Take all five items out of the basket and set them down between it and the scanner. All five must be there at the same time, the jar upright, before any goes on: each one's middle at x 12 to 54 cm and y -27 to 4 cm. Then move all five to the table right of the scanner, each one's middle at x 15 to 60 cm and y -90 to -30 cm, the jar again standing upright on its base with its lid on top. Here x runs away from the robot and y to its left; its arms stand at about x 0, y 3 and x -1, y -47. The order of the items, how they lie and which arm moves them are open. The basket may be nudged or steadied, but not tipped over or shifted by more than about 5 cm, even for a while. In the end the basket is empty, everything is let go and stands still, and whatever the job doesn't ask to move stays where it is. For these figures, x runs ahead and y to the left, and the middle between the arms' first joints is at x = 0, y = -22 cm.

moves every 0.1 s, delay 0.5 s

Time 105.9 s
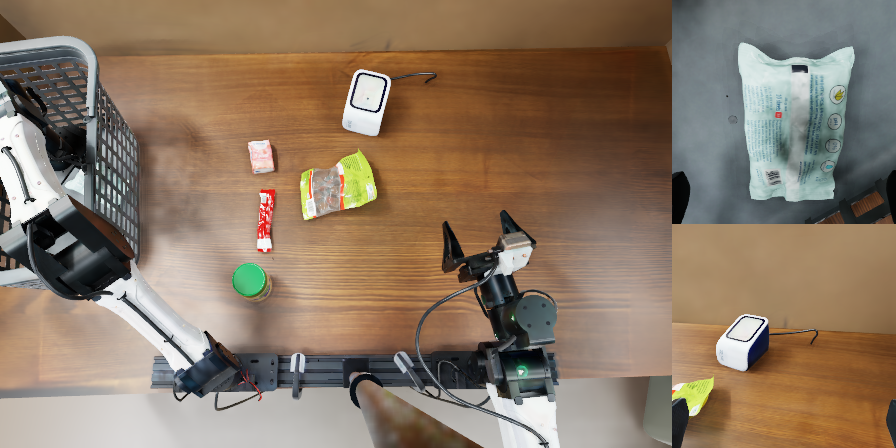C572 R558675310481503598598503519104 L368697339483598508543500590097

L502505499
L501504499
L501502499
hold
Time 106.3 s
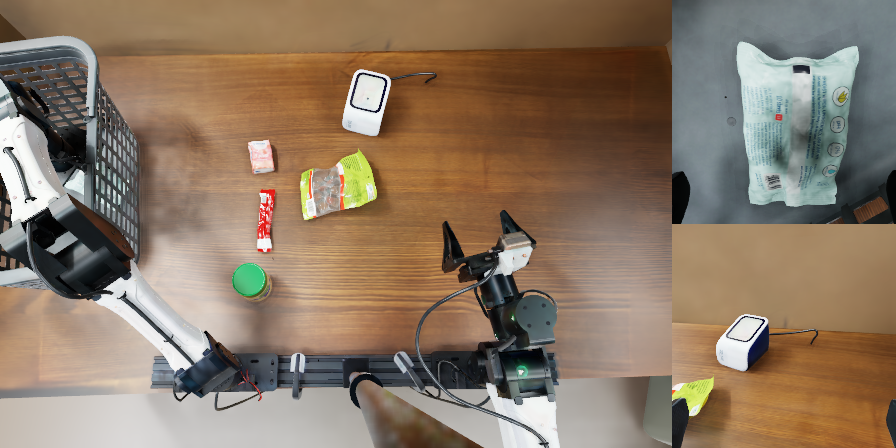C572 R558675310481503598598503519104 L369698339483598508543501590097

hold
hold
L501510503501501499500
L502521507
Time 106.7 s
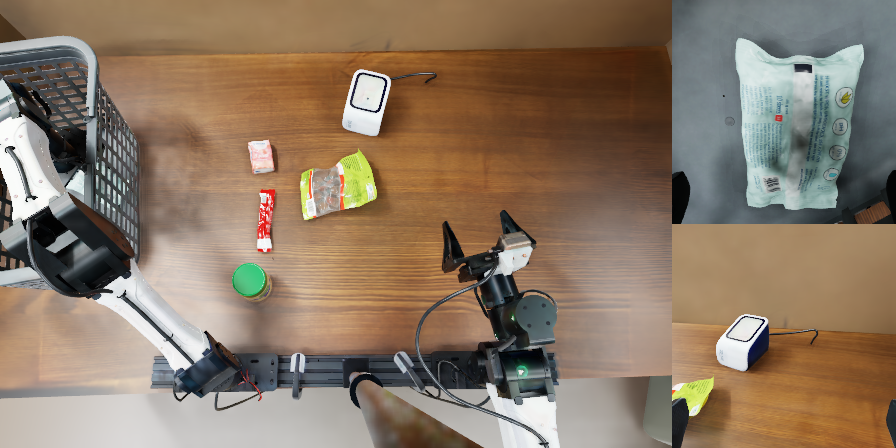C572 R558675310481503598598503519104 L369700339484598507542501591097

L500531508
L499535506
L498531504
L498525503
L498517503
L498513502
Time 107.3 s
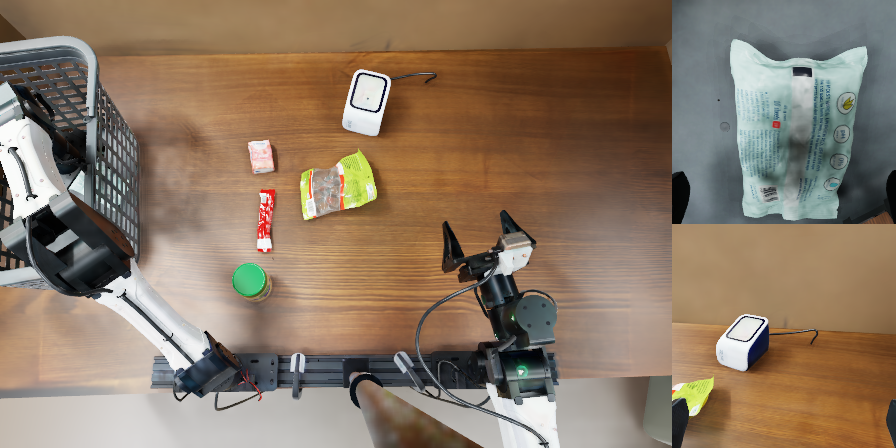C572 R558675310481503598598503519104 L368705340483598507542501591097

L498509502502501500495
L498506502502501500495
L498504501501501500491
L498502501501501500491
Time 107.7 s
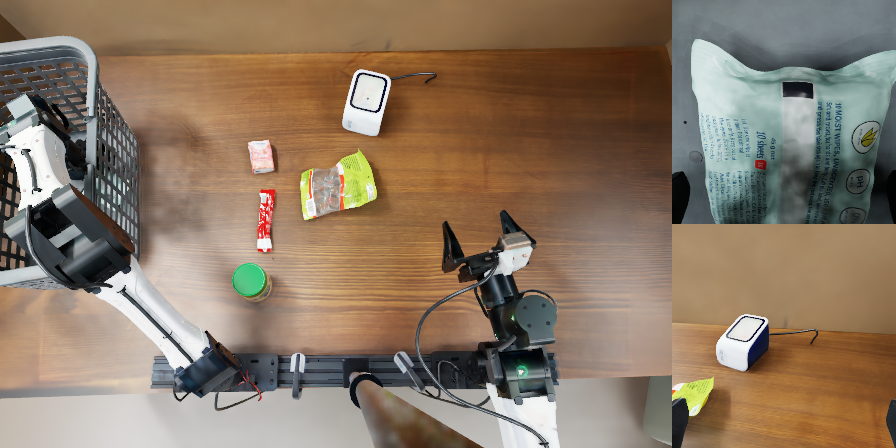C572 R558675310481503598598503519104 L368714341484599506542501591097

L498501501501501500491
L498501501501501500491
L498495501502501500491
L499490501503501501491
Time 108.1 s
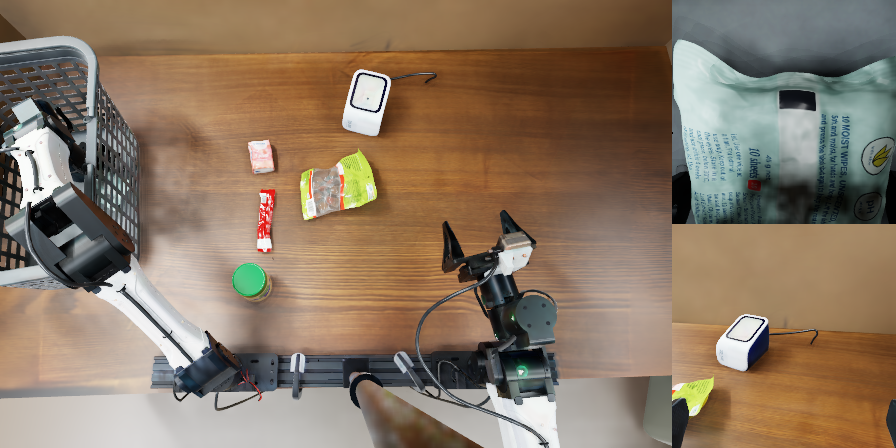C572 R558675310481503598598503519104 L368716341484598506542501591090

L501477500505501502491
L502465500507501503491
L502452500508501505491
L500442502511501507491
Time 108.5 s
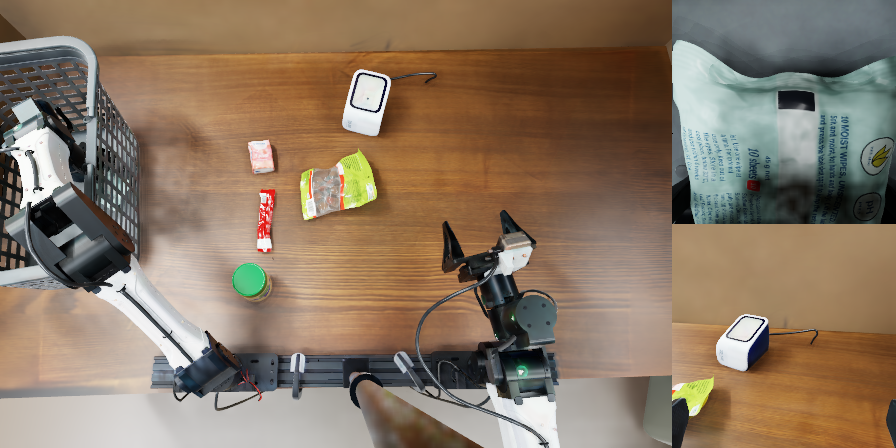C572 R558675310481503598598503519104 L368716341484598507542501591076

L499448503510501506495
L499461503507501505495
L499475503505501503495
L499480503504501502506
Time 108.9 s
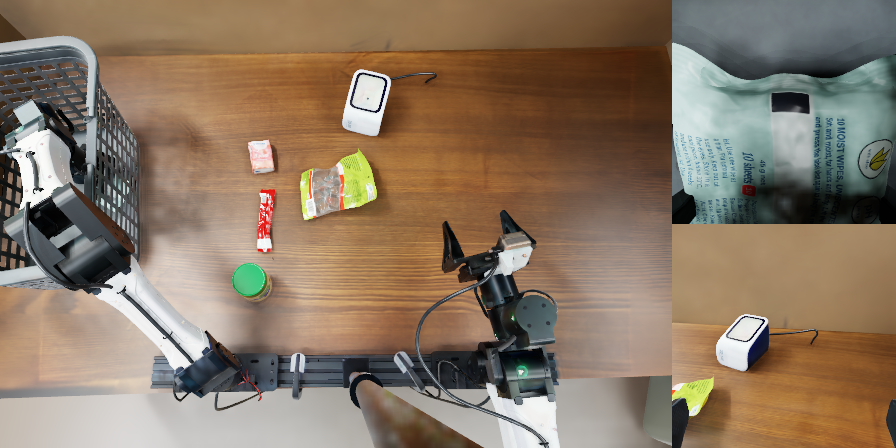C572 R558675310481503598598503519104 L369715340484598507542500591067

L499480503504501502500
L499480503504501502500
L499480503504501502500
L499482502504501502500
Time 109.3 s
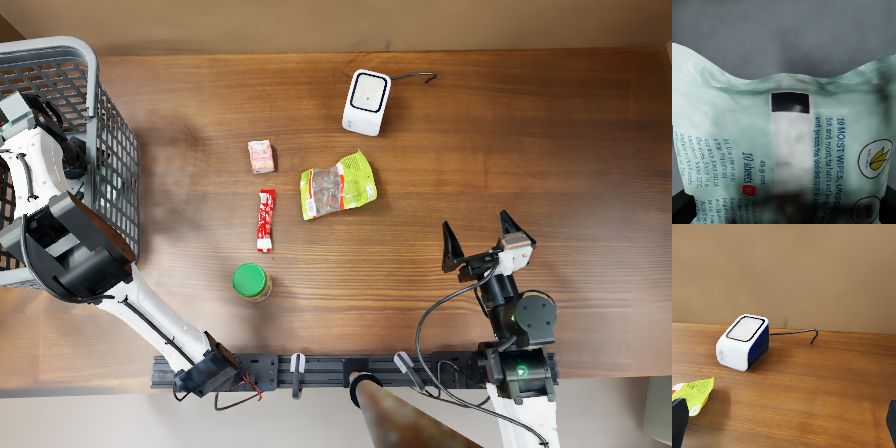C572 R558675310481503598598503519104 L369706340480597512542497591067

L499487502503501502500
L499494501
hold
L500503500
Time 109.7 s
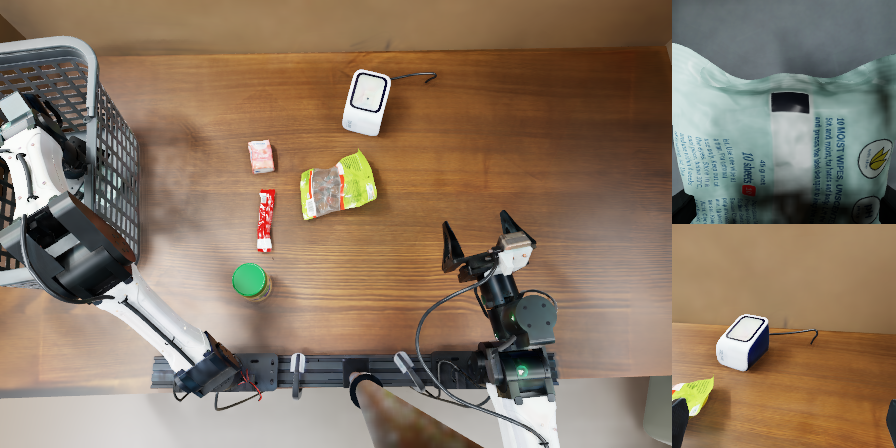C572 R558675310481503598598503519104 L369705340480597513542497590067

L500503500
L500503500
L500503500
L500503500
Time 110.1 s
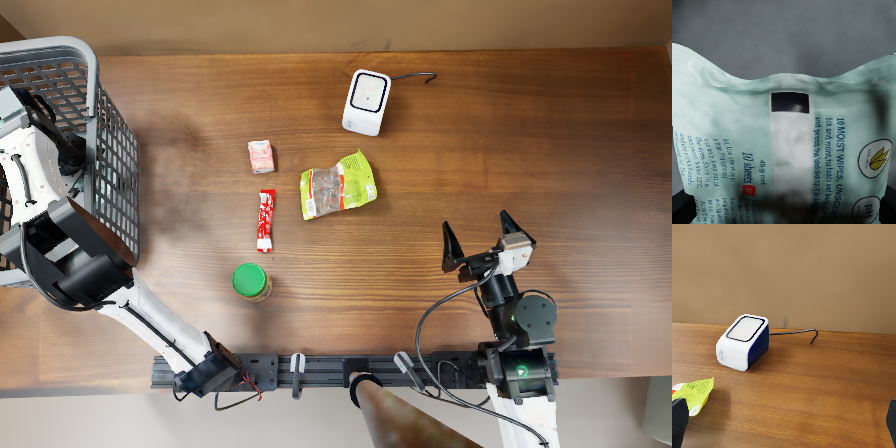C572 R558675310481503598598503519104 L369701341478596516543495590067

L500503500
L500503500
L500503499
L500503499
L501503499
L500502499
L500502499
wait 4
L502487498502500501500
L505473495504500502500
L500451487510498502500
L493431481516496502500
L485425472520493500500
L477430462520491497500
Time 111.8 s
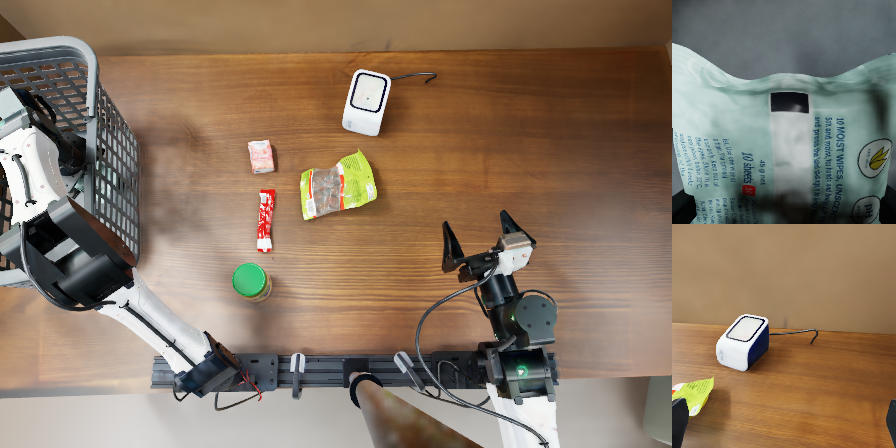C572 R558675310481503598598503519104 L369701341478596516543495590067

L479440458519491494500
L483444460520492493500
L490438465523494494500
L495430466525495496500
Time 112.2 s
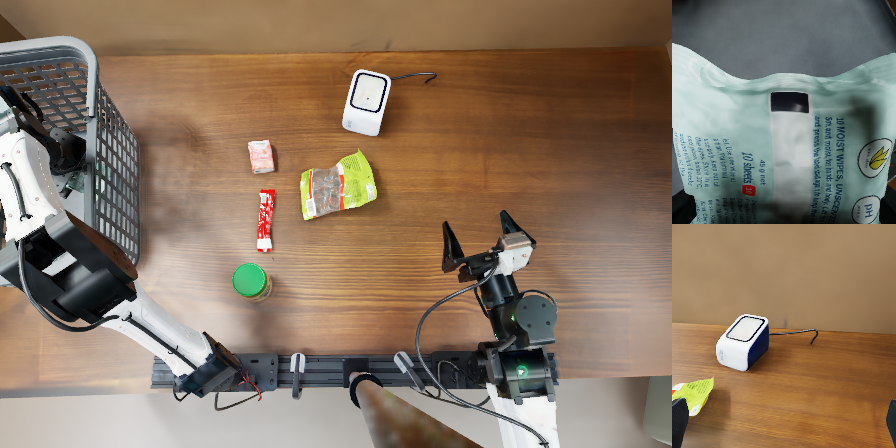C572 R558675310481503598598503519104 L368685337475593528541484590067

L507422470526496498500
L516418473526498500500
L535423484523501500500
L548430493520503500500
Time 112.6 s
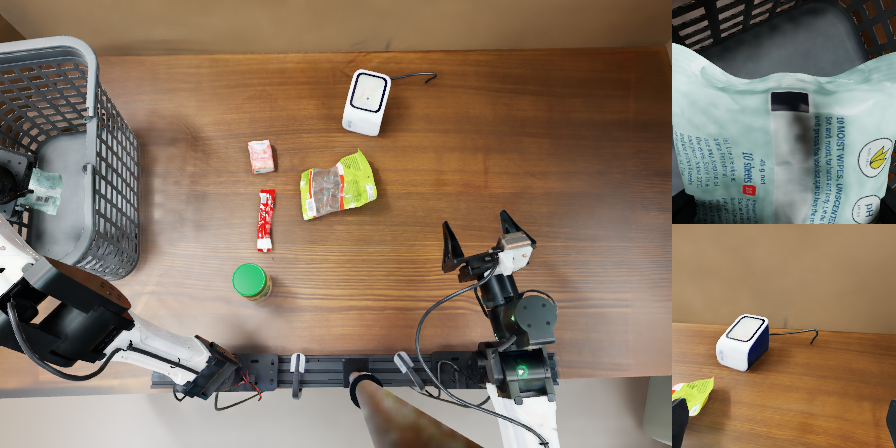C572 R558675310481503598598503519104 L359670321477589540527466590067

L553448503514505499500
L551465508510506498500
L549479512506506496500
L537491509503504495500
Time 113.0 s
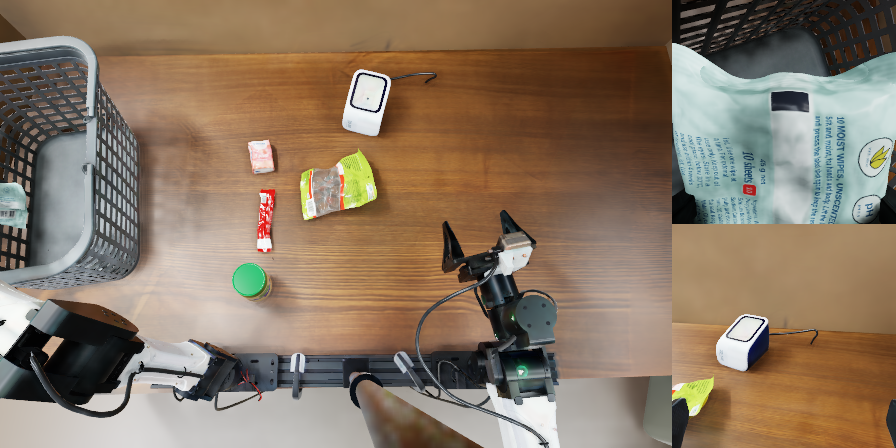C572 R558675310481503598598503519104 L362650309476578557521447582067

L536496508501504495500
L539498507499505495500
L546499507498506496500
L535497504499503497500
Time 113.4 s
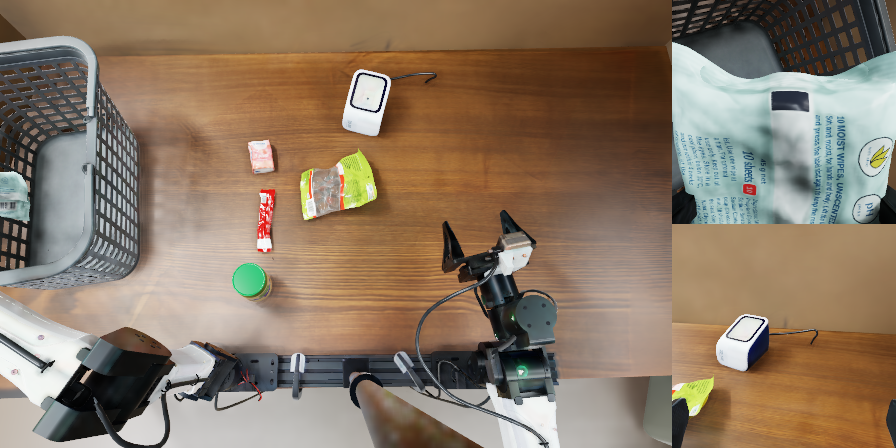C572 R558675310481503598598503519104 L378636310477571567527439574067

L534500501498503498500
L537503501496503498500
L543506502495505498500
L532504500496503498500
